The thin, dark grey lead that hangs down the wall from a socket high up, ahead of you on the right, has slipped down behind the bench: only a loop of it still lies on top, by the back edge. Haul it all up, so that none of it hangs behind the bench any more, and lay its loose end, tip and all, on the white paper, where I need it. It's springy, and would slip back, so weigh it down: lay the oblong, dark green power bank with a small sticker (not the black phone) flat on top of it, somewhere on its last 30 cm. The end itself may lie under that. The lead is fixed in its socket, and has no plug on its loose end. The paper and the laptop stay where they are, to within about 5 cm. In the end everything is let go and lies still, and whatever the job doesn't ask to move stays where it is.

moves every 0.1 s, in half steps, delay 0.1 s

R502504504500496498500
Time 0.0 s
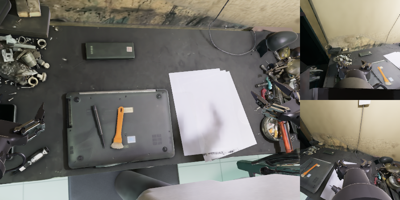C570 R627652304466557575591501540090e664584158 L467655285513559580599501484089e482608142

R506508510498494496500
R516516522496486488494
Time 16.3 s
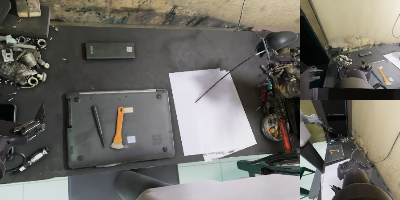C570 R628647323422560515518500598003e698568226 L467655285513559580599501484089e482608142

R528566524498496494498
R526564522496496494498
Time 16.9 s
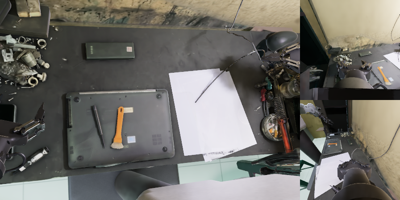C570 R635665328424564510514500599003e696566243 L467655285513559580599501484089e482608142

R516572516498496492498
R512564510498498494498
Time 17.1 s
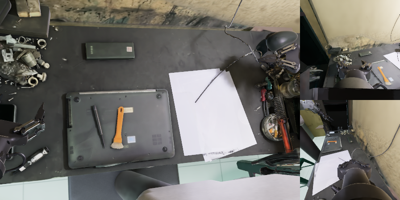C570 R636670330425566510513500599003e695566247 L467655285513559580599501484089e482608142

R510568506498498496498
R510570506498496496498
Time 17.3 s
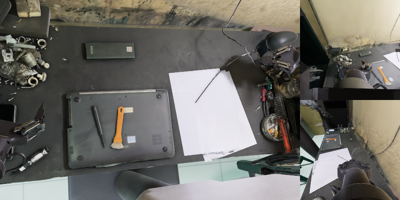C570 R637677331426567509512499599003e693567253 L467655285513559580599501484089e482608142

R508562502496498494498
R504552504
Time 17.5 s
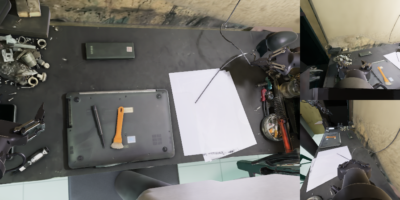C570 R638683331427568508511500599003e692569258 L467655285513559580599501484089e482608142

R504546504498498496498
R504544500
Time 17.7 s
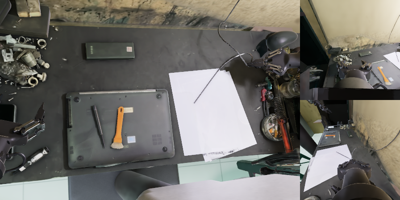C570 R638688332428569507511501599003e690570261 L467655285513559580599501484089e482608142

R500530502
R502526500
